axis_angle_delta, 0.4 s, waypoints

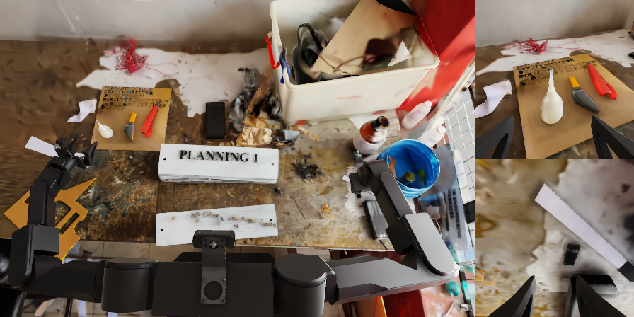R 342 -492 60, -9 -1 -100, 20 -98 -1, 38. L 489 496 123, 90 -35 -25, -36 -93 0, 75. Camera -7 -44 1234, 37 -1 -93, 1 -100 1

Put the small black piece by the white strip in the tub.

right position: -0.2 -0.3 -0.2; rotation: -0.20 0.82 -0.54 0.7; gripper: 3.9
left position: 0.0 0.0 0.0; rotation: -0.99 -0.15 0.08 0.1; gripper: 7.5
